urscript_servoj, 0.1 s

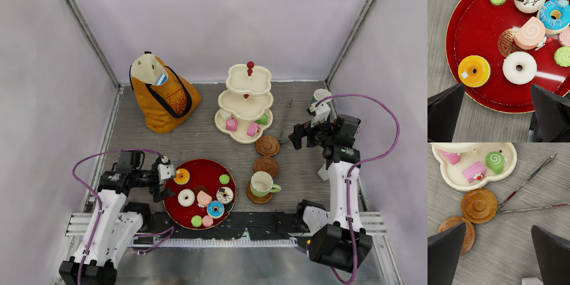R joints -17 53 47 -29 -35 -24, 288 -299 217, 81 36 -47, 42 -90 3, 83. L joints -7 36 35 -61 46 61, 125 188 139, 23 -76 -61, -97 -22 -9, 86. Camera -185 -6 963, 50 4 -86, 1 -100 -4
servoj([-0.3041, 0.9231, 0.8136, -0.4985, -0.6193, -0.4149]) # right
rq_move(9) # right
servoj([-0.1185, 0.6337, 0.6120, -1.0616, 0.8074, 1.0575]) # left
rq_move(0) # left

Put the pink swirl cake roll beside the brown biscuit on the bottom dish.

servoj([-0.4395, 0.7650, 0.8997, -0.8929, -0.5298, -0.3971]) # right
rq_move(7) # right
servoj([-0.4248, 0.8506, 0.5557, -0.8255, 0.8725, 1.1029]) # left
